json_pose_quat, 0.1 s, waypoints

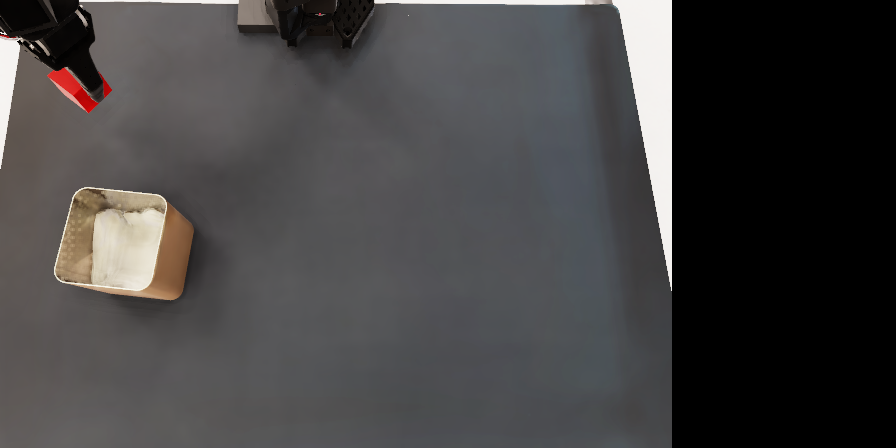R 205 94 75, 12 4 -99, 78 -62 7, 28. Camera -2 314 439, -3 -24 -97, -100 1 3
{"arm": {"position": [0.205, 0.094, 0.075], "rotation": [0.010, 0.897, 0.437, 0.063], "gripper": 0.028}}

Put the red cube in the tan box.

{"arm": {"position": [0.199, 0.116, 0.097], "rotation": [0.003, 0.899, 0.430, 0.080], "gripper": 0.000}}
